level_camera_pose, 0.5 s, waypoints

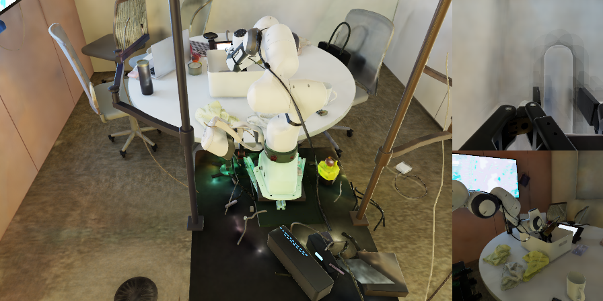R 105 938 1790, 10 91 40, 18 38 -91, 45. Camera 955, 0 64 76, 100 0 0
R526734698510591540518538409045

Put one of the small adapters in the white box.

R522700689512591540518538409046
